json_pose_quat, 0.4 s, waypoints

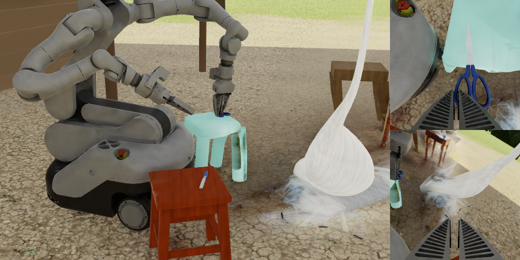R 389 -101 527, 73 41 -55, 64 -69 34, 15. L 410 221 421, -14 3 -99, 60 79 -6, 7. Camera 971 -1676 1060, -32 88 -34, 94 34 0
{"right": {"position": [0.389, -0.101, 0.527], "rotation": [0.023, -0.787, -0.392, -0.476], "gripper": 0.015}, "left": {"position": [0.410, 0.221, 0.421], "rotation": [0.073, -0.320, -0.944, 0.010], "gripper": 0.007}}

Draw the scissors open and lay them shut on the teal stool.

{"right": {"position": [0.390, -0.101, 0.527], "rotation": [0.023, -0.787, -0.391, -0.476]}, "left": {"position": [0.393, 0.275, 0.414], "rotation": [0.084, -0.380, -0.921, -0.005], "gripper": 0.000}}
